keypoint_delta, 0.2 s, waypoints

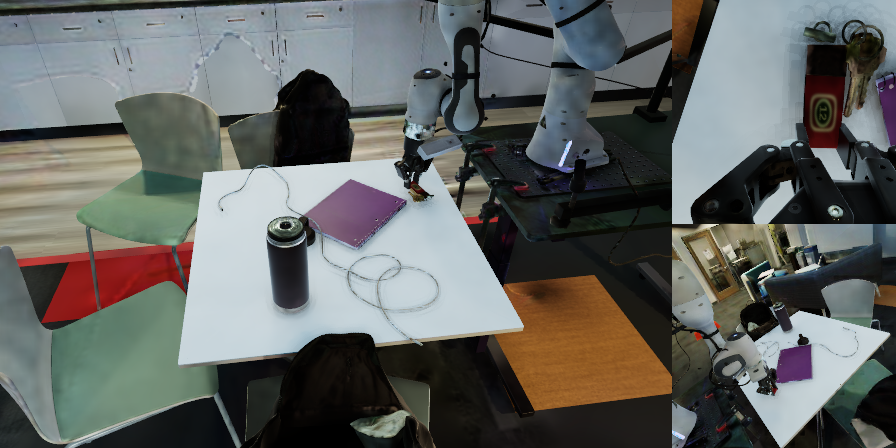R 229 826 1263, -2 100 1, -83 -1 -55, 29. Camera 860, 0 61 79, 100 0 0

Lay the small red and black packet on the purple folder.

R507475499479500484527501516
